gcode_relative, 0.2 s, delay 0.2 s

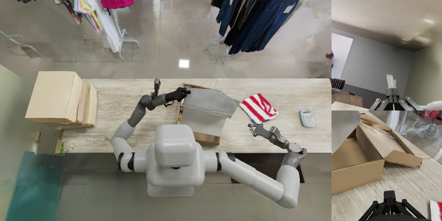R 234 -492 193, 62 72 -32, 78 -58 22, 0. L 339 -77 467, 5 -85 52, -93 15 33, 1. Camera -38 41 1222, 34 0 -94, 0 -100 0

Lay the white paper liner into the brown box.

T1 G91 G1 X0.0 Y0.0 Z0.0 A0.0 B0.0 C0.0 S0.2
T2 G91 G1 X-1.0 Y0.1 Z1.3 A0.0 B0.0 C0.0 S0.0
